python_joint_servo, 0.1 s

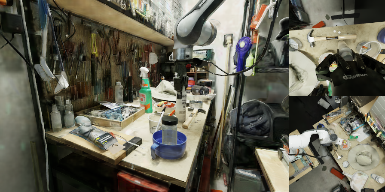R joints -4 0 -17 -132 0 133 -17, 480 -187 125, 0 0 -100, 9 100 0, 49. Camera 312 492 260, 47 -86 -19, -88 -48 -2
arm.servo_j([-0.077, -0.006, -0.297, -2.299, 0.003, 2.328, -0.300])
arm.gripper.move(0.049)

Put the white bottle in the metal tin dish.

arm.servo_j([-0.077, -0.021, -0.296, -2.281, -0.007, 2.292, -0.292])
arm.gripper.move(0.008)
